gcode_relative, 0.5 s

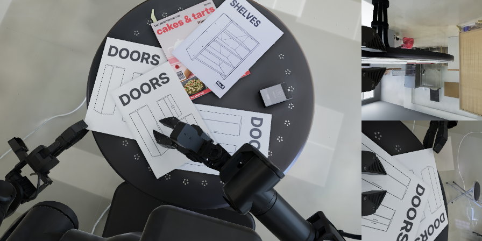R 309 134 45, 20 72 -66, 96 -28 -1, 28. L 260 364 5, 84 -55 -4, 3 -2 100, 29. Camera 154 34 1048, 19 5 -98, 26 -97 0

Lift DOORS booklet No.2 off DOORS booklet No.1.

T1 G91 G1 X0.4 Y0.1 Z0.0 A0.0 B0.0 C0.0 S27.8
T2 G91 G1 X0.0 Y0.0 Z0.0 A0.0 B0.0 C0.0 S0.0
